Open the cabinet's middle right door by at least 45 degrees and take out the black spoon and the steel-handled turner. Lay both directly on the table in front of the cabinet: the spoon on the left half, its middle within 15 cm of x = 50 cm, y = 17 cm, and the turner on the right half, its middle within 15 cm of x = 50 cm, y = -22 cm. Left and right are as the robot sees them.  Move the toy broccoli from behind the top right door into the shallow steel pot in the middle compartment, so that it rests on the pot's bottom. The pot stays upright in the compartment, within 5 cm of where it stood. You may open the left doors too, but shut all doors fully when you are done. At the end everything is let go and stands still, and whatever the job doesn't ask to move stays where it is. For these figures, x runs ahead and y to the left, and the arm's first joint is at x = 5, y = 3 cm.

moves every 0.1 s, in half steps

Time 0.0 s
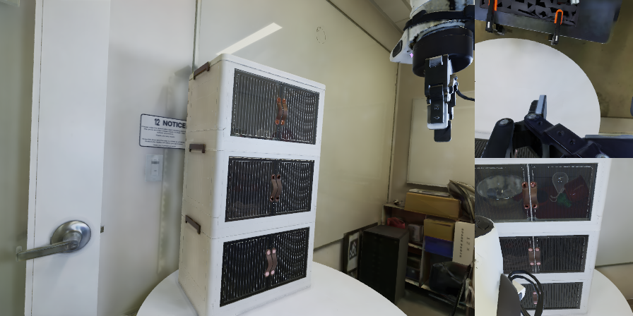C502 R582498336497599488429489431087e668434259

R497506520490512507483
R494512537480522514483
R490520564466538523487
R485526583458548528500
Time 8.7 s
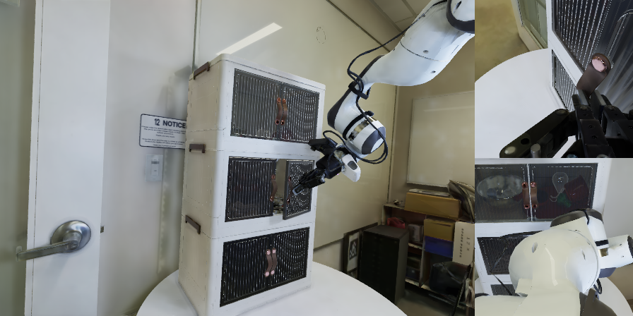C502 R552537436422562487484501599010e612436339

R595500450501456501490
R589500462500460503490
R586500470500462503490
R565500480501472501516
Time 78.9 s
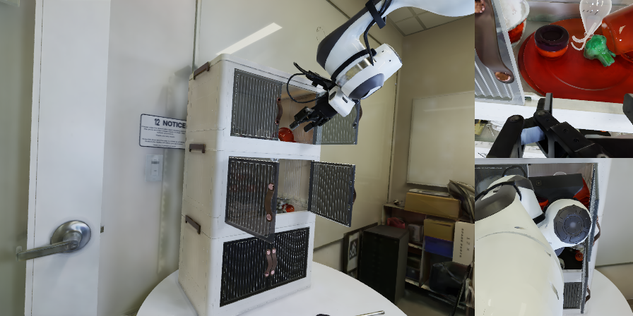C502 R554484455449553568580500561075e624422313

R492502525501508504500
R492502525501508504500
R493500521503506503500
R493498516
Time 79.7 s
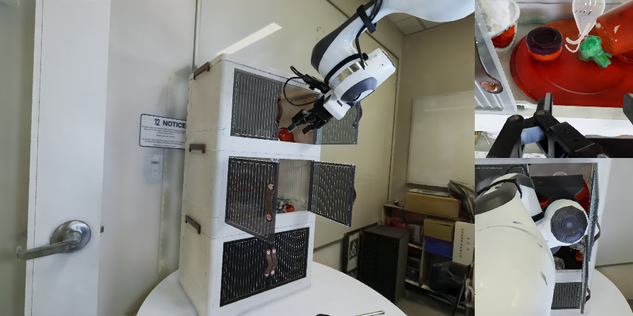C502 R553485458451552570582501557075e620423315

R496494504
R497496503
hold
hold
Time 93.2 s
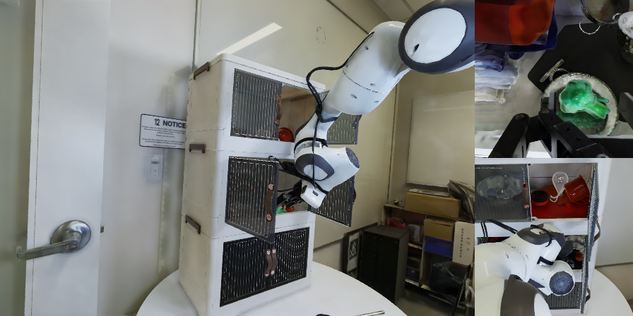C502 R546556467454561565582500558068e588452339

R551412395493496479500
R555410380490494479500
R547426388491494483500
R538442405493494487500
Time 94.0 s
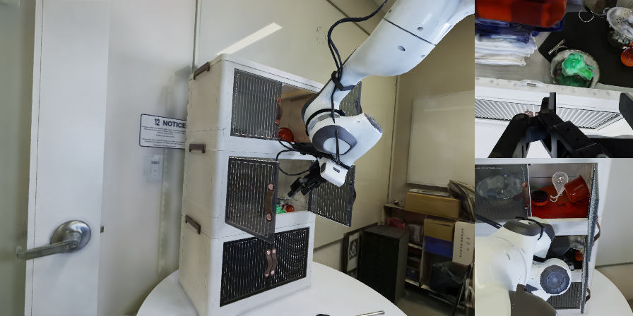C502 R556542448461569561580493560068e601434327

R517484466499498493500
R514482469499498493500
R513480470499498493500
R510482473499498493500
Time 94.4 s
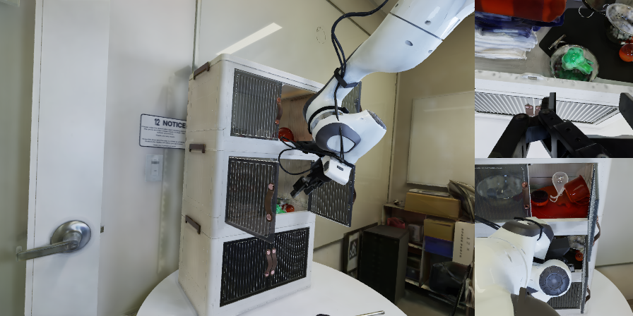C502 R557541446462570560580492560068e603433326

R510484479
R508488483
R508490486
R507490487
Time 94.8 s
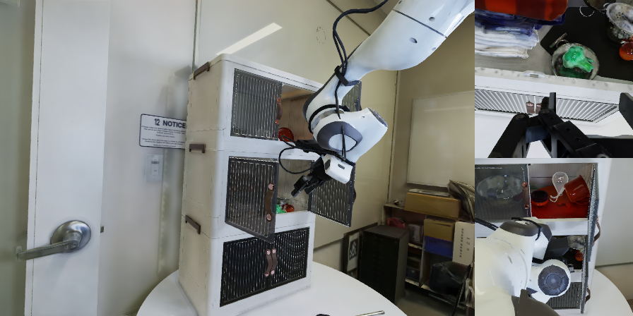C502 R558540445462571560579492560068e604432325

R508490489
R504490490
R503494492
R500496494
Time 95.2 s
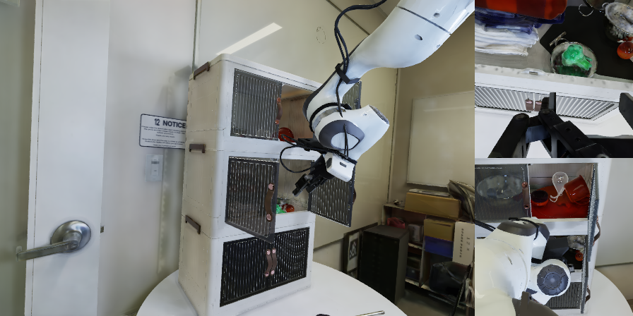C502 R558539443463571560579491560068e605431324

hold
hold
hold
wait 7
R500490486504488496500
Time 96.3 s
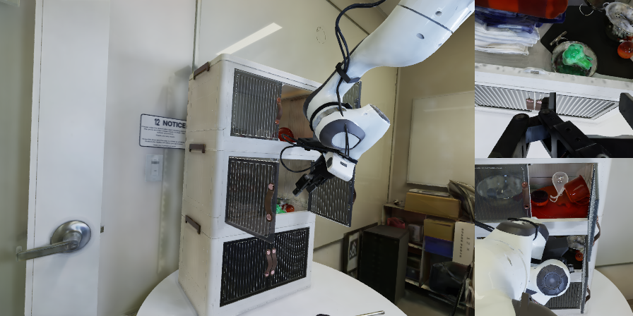C502 R558539443463571560579490561068e605430323

R497476469510474493500
R501462448516462487519
R506448435520454486519
R515438425523450486515
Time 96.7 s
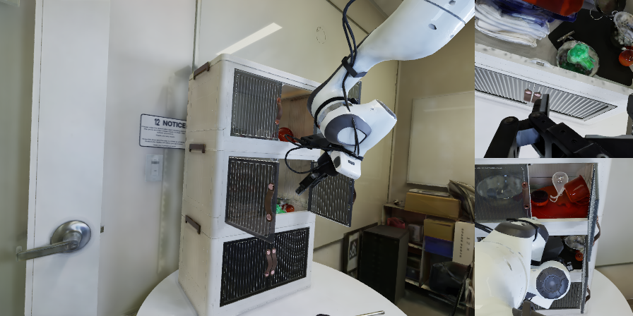C502 R559536439462571559570481569081e608428321

R524432422524448487505
R534432421525450489500
R542432421528450489500
R551434424530452487500
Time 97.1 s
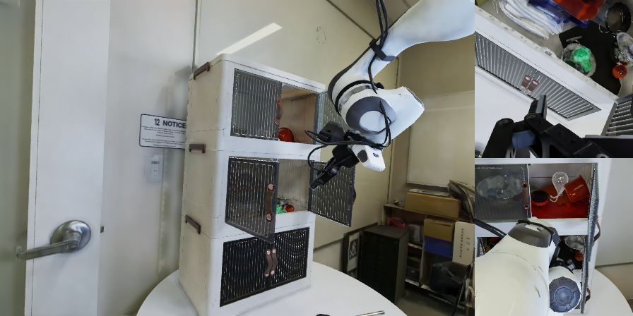C502 R565527430455569557547463580087e622422312

R556436424533454487500
R541450442525466494500
R549448450527470493500
R559446458533470490500
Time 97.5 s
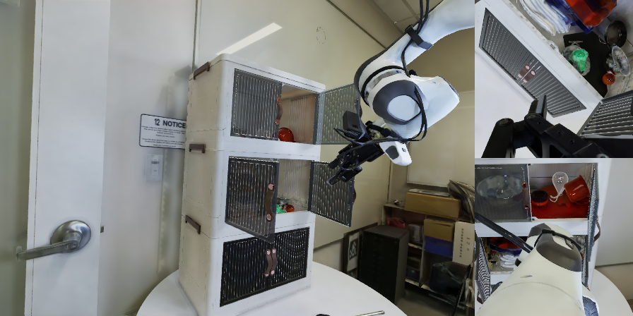C502 R573521422451565558530450582087e637419305

R547458467527476493500
R558458482531476491500
R564456496534474489500
R552464501530480490500
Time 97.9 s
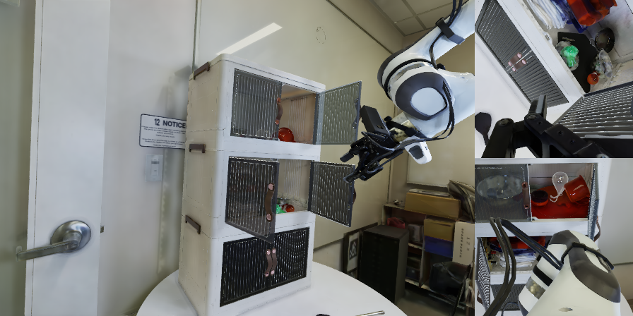C502 R582516421449561561517438577087e646419299

R558472515530480490500
R564482527531480486500
R568490537531480486500
R569488552534480483500
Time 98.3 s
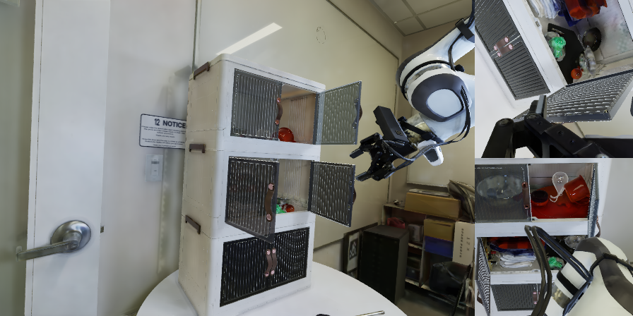C502 R592514424448556564507428569087e649420296

R565484565535478479500
R551484562531482480500
R534476576533480479500
R520468590535478476500
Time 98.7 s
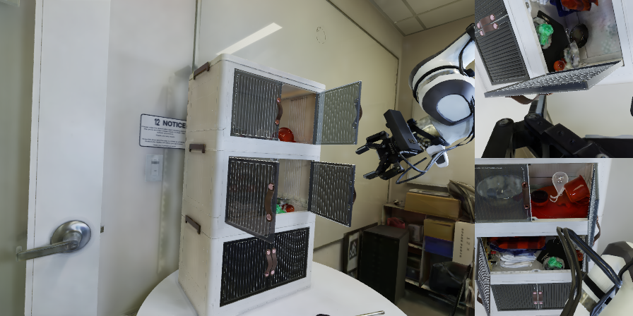C502 R599511431446551567495418558087e649420297

R511474579530482479500
R500468582531478480500
R487462583534472480500
R475462568531468483500
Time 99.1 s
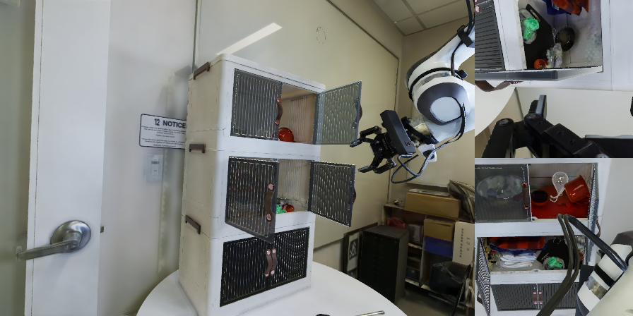C502 R598507439443547568483413546087e646419301

R466468548528468486500
R452482517525462489500
R443490494527458490500
R432494483527454493500
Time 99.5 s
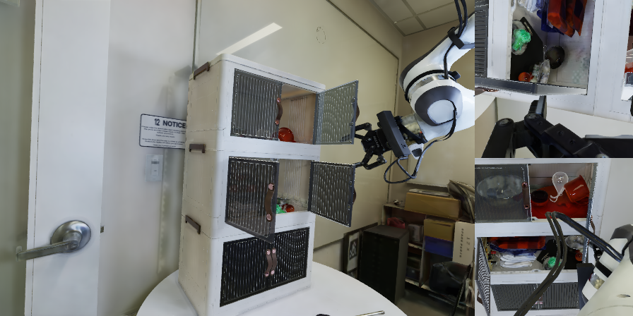C502 R590503441432542560471409530087e643419304

R425496476528450494500
R446498483521464496500
R441500489521466496500
R431498493524466496500
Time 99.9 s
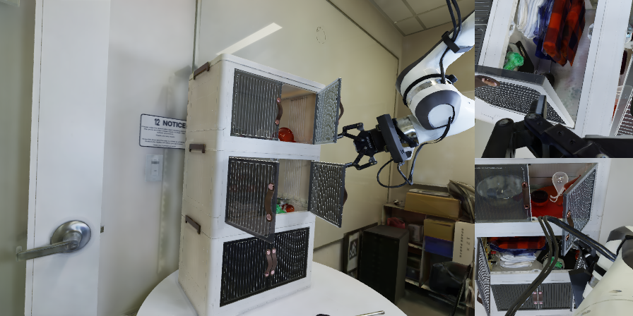C502 R580503437422537550466407516087e641419306

R439496499521472496500
R428498507523472497500
R417496513525470497500
R429496517523476497500
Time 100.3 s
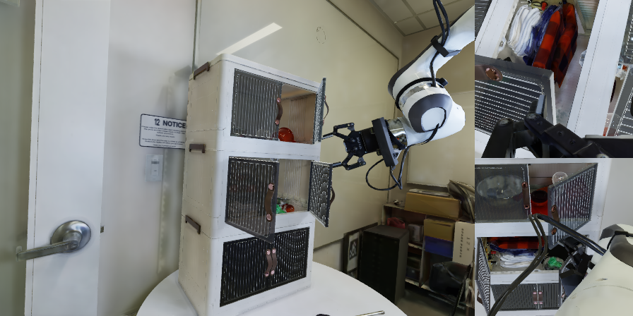C502 R570503435415534541464407503087e638420309

R424498528523476497500
R417498538524476501500
R429496540521482501500
R428498547521484501500
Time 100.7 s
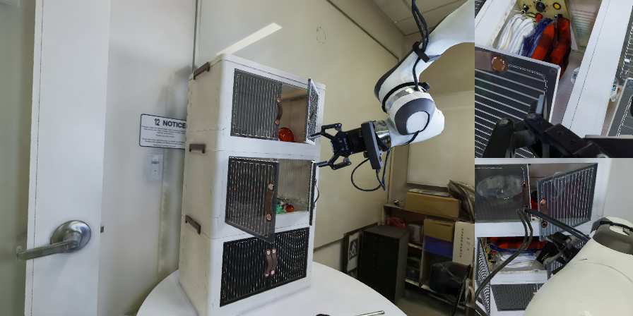C502 R561503436412532534464407493087e632421314

R424498551523484503500
R424494557521484504500
R427494562518486504500
R435496565516488504500
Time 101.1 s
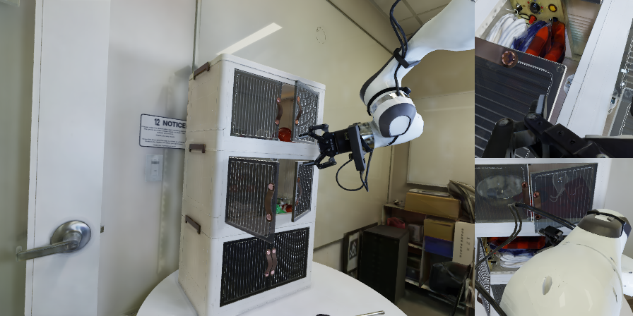C502 R551503439409530529465408485087e625423320

R441496565516490504500
R452496559514494506500
R462496555511496506500
R469494551510498504500
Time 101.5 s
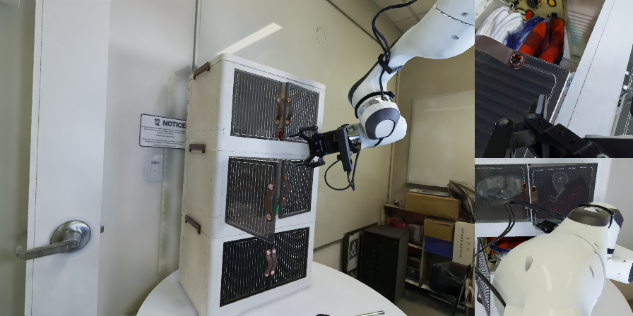C502 R544504445408530525465408481087e618427326

R473492550508500506500
R475488548508500506500
R476488547507500507500
R480490540506500508500
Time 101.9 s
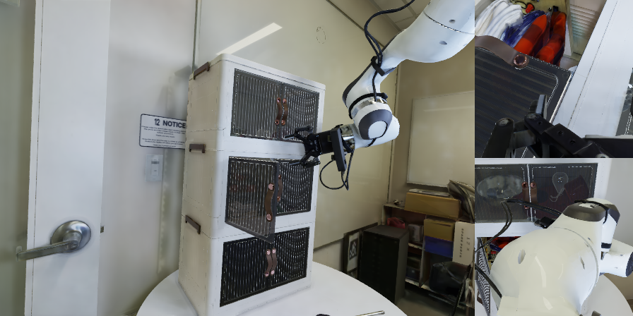C502 R541504449408530526464409479087e616429328

R484490533504500507500
R501492504500502506500
R516494482496504504500
R525498452492506500500
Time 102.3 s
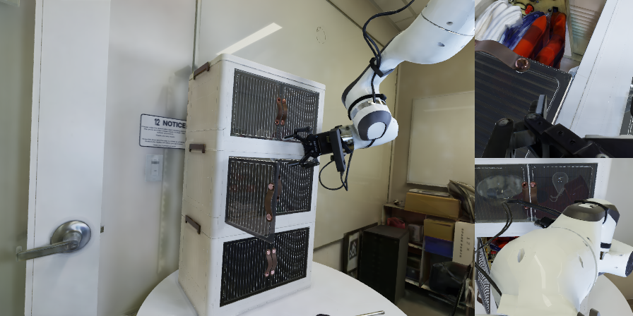C502 R542505448408530525465408481087e616429328

R532498431490506499500
R530492422492504497500
R517488421492504497500
R508488429494504497500
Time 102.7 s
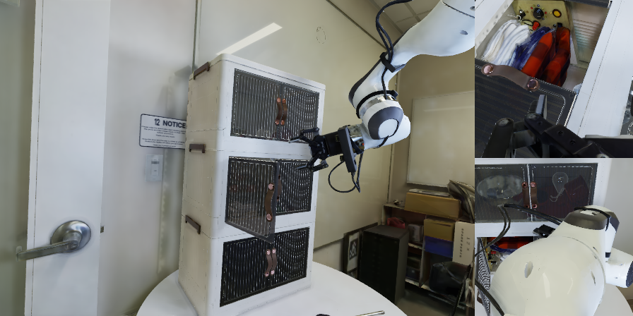C502 R545506439409534525462408488087e621425323

R500492438496502496500
R499492448
R499494459499502499500
R501492467499502499500
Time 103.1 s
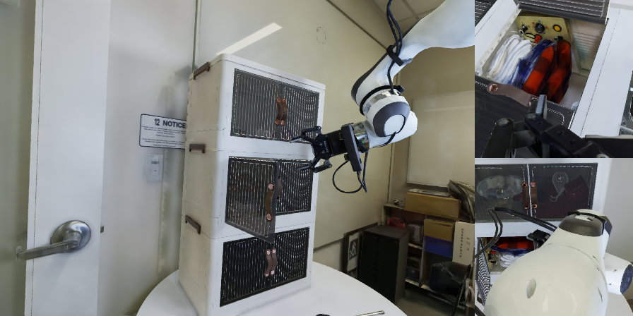C502 R545507432410536525461409491087e625423318

R500492472
R500492475500502497500
R499492476
R500492477
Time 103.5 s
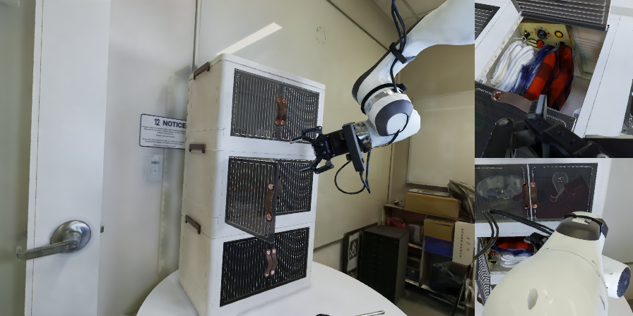C502 R545508429411538525460409493087e626422316

R500490483
R501488490
R501488493
R501488496
